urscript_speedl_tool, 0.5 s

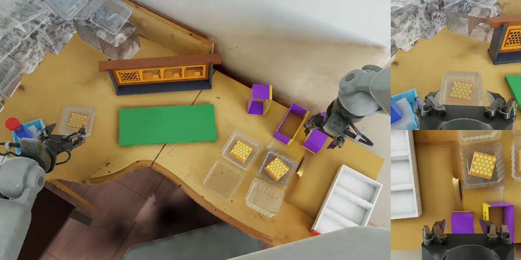R 353 994 363, 1 100 0, -82 0 57, 69. L -371 1000 412, 7 65 75, 100 -1 -9, 88. Camera 1083, 0 93 37, 100 0 0

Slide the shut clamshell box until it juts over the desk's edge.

speedl(in_tool([0.000, 0.000, 0.000, 0.00, 0.00, 0.00]), a=5) # right
rq_move(59) # right
speedl(in_tool([-0.001, -0.003, 0.037, 0.02, 0.01, 0.00]), a=5) # left
rq_move(1) # left
